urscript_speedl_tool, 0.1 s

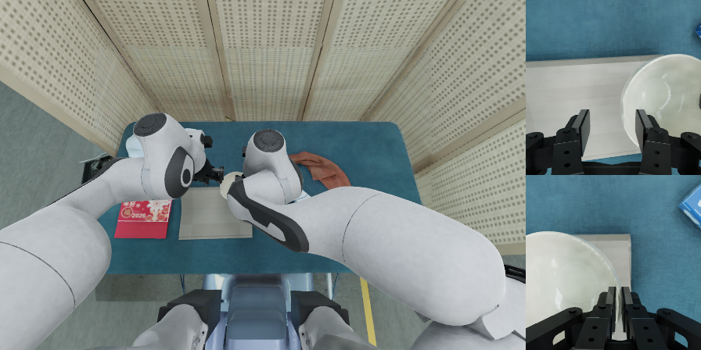R -37 713 241, -16 99 0, 99 16 0, 5. L -169 665 246, 16 99 0, 99 -16 -1, 38. Camera 877, 1 93 37, 100 -1 0

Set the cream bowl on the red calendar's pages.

speedl(in_tool([0.000, 0.000, 0.000, 0.00, 0.00, 0.00]), a=5) # right
rq_move(254) # right
speedl(in_tool([0.000, 0.000, 0.000, 0.00, 0.00, 0.00]), a=5) # left
rq_move(139) # left
